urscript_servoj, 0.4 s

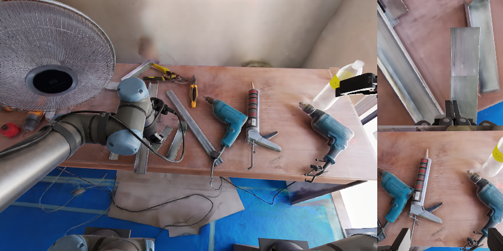R joints -73 -55 -111 -78 84 15, 376 -364 418, 47 1 -88, 0 -100 -1, 88. L joints -90 -87 -130 -54 91 27, 388 176 86, 0 0 -100, -45 -89 0, 1. Camera 73 -3 764, 50 5 -86, 6 -100 -3
servoj([-1.2784, -0.9590, -1.9361, -1.3602, 1.4640, 0.2585]) # right
rq_move(0) # right
servoj([-1.5661, -1.5216, -2.2683, -0.9397, 1.5948, 0.4641]) # left
rq_move(251) # left

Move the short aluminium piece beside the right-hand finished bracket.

servoj([-1.6229, -1.5104, -2.2610, -0.9333, 1.3845, 0.2440]) # left
rq_move(255) # left
